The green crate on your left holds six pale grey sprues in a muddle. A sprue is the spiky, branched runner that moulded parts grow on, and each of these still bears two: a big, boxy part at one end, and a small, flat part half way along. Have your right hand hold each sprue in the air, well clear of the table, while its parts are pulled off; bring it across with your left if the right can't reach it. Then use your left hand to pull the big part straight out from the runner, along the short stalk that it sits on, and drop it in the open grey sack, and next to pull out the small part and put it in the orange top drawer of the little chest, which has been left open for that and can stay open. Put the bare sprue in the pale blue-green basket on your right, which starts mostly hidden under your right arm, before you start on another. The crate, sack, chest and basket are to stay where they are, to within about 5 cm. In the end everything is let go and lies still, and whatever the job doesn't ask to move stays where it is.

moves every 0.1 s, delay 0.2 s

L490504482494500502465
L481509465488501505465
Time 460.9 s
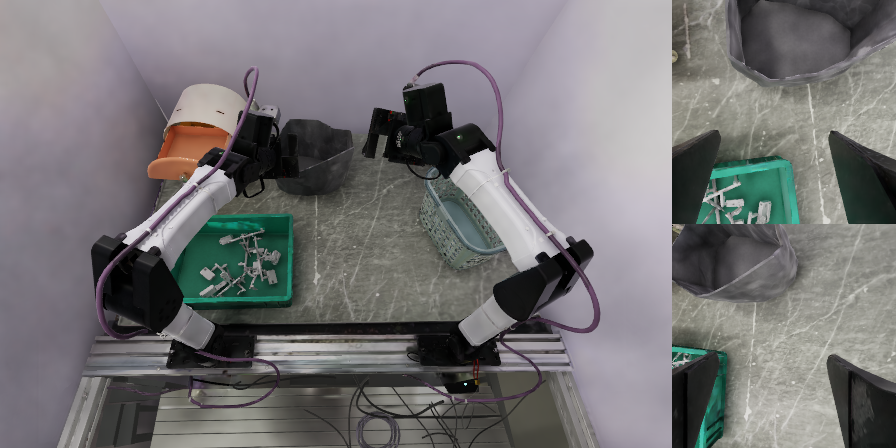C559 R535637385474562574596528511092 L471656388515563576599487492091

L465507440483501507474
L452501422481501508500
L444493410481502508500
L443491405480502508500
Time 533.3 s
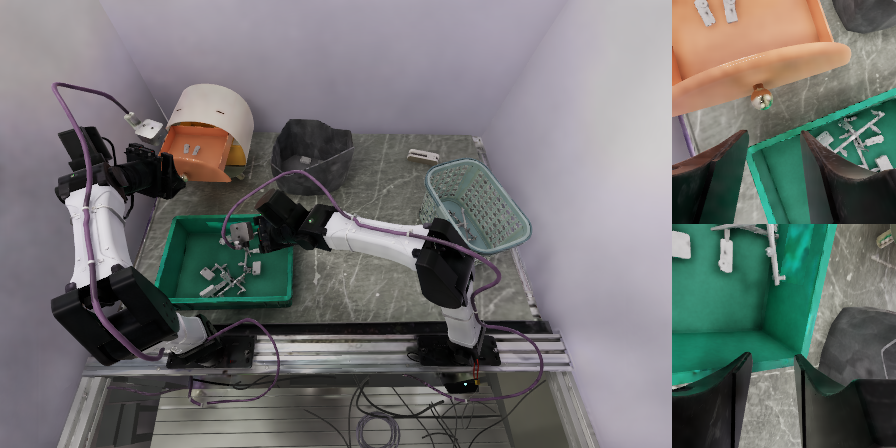C559 R466684355444575537477444580037 L411653373527558577595498467045

R462516499510491501500
R473506501509494501500
R481495503508497503500
R488484506507499504500
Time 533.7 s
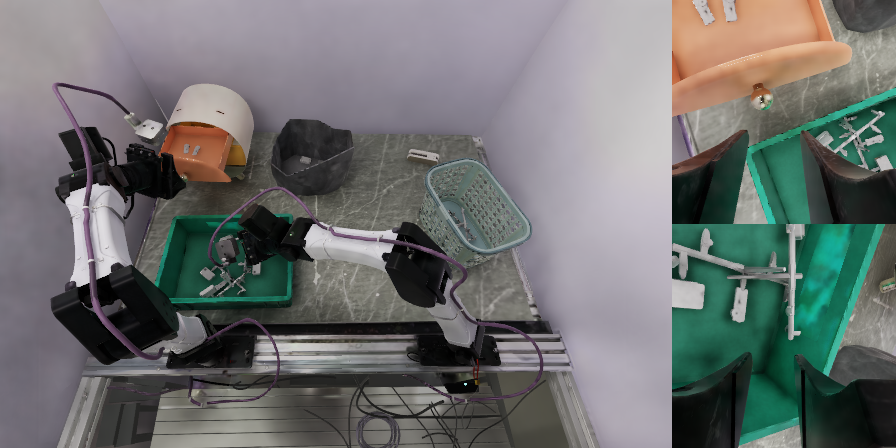C559 R458693353443575534469442575037 L411653373528558576595498467045

R489478508507500506500
R489479508507500505500
R490480507507500505500
R491482506506500504500
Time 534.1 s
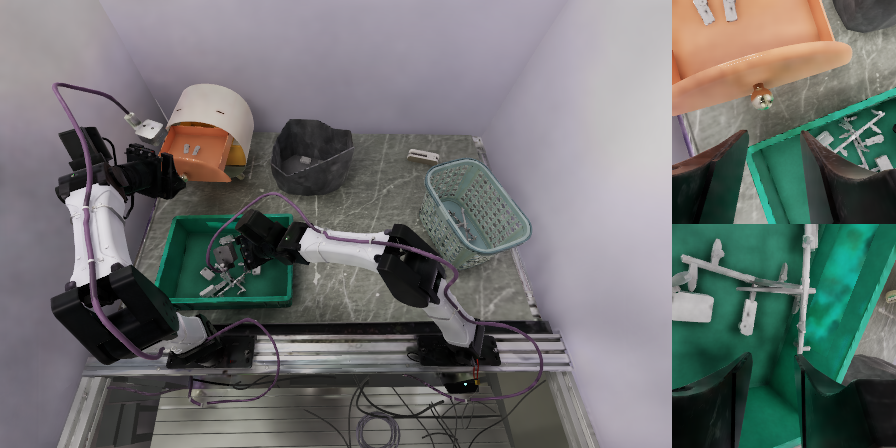C559 R456696352443575534467441574037 L411653373527558576595498467045

R494487503504500503500
R497491501
R499495500
R500496500
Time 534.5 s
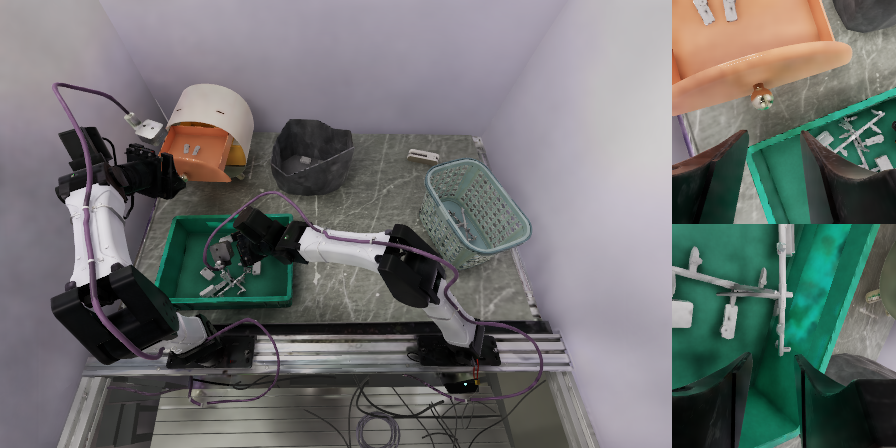C559 R454692354441571538469437571037 L411653373527558576595498467045

R500497500
R500497500
R500497499
R501498499
R501498499
R501498499
R501498499
R501498499
R501498499
R501498499
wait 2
R507496505505509493500
R513494511510518486500
R498498512511517488500
R484516510508514491500
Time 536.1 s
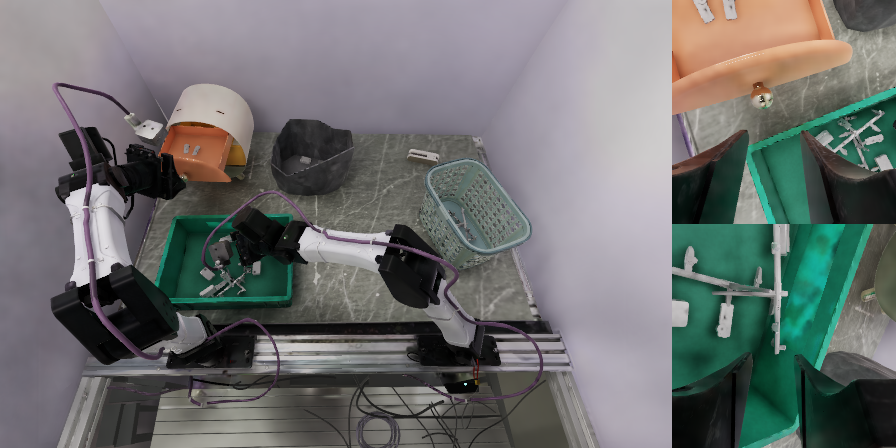C559 R454687355444571543470434569037 L411653373527559576595498468045

R489549510502509489500
R499569512498507486500
R507568514497506486500
R505553516498505491500
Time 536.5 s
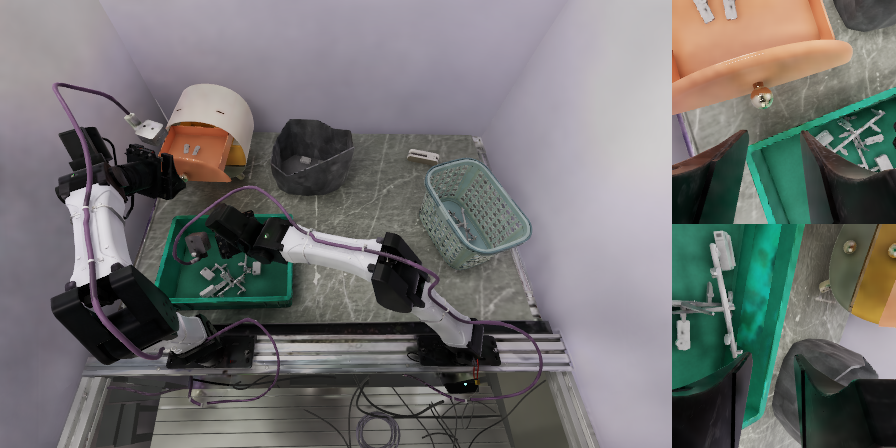C559 R446682357447566553475428565037 L411653373527559576595498468045

R504542514499505494500
R506540513499504494500
R507537513499504494500
R508536512499504494500
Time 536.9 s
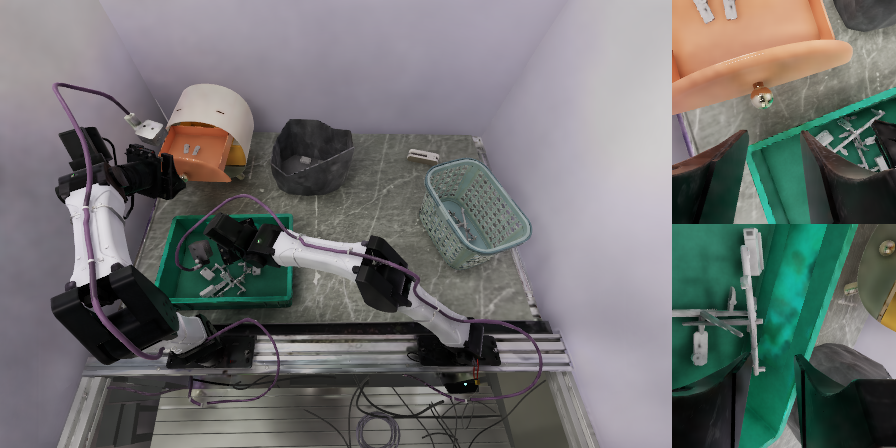C559 R445691358452570552471431566038 L411653373527559576595498468045

R508533511499504495500
R508530509499504495500
R508530509499504495500
R508530509499504495500
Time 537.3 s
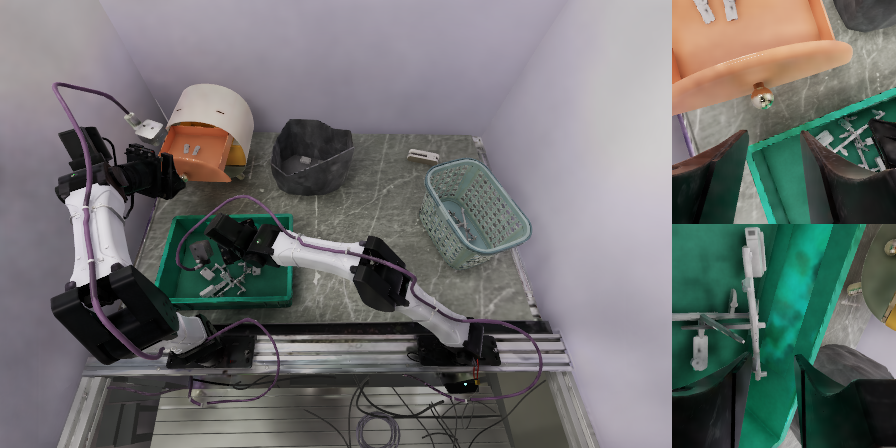C559 R445693358452570553471431566038 L411653373527559576595498468045

R508528508499503495500
R506521506499503496500
R503508503
R500498500
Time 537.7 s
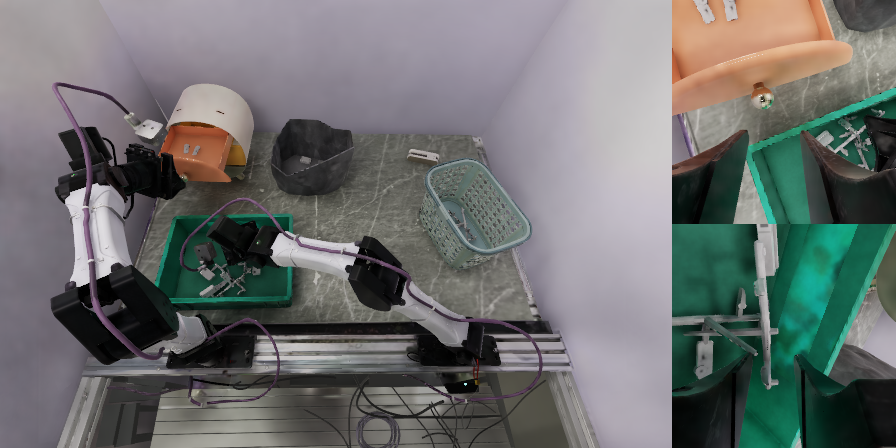C559 R447699360456573553470433567038 L411653373527559576595498468045

R498494498
R498494498
R498494498
R499495498
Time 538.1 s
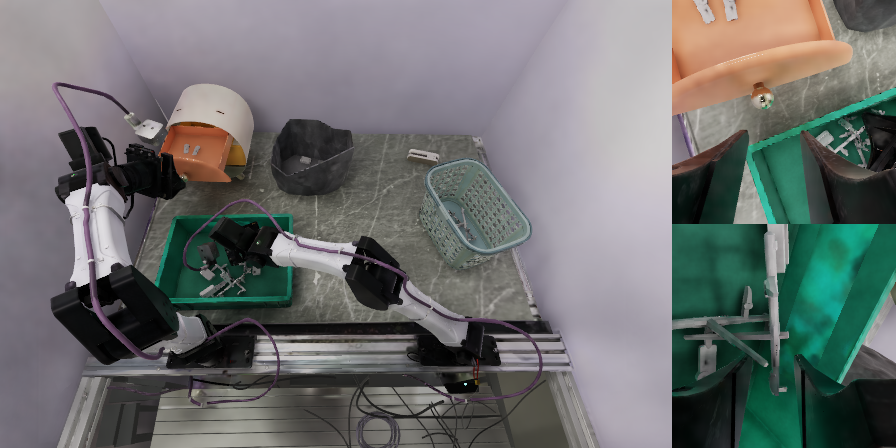C559 R448702361458573554470433568038 L411653373527559576595498468045

R499496498
R500496499
R500497499
R500497500
R500497500
R500497500500500501462 L500500500500500500505
R500497500500500501462 L500500500500500500505
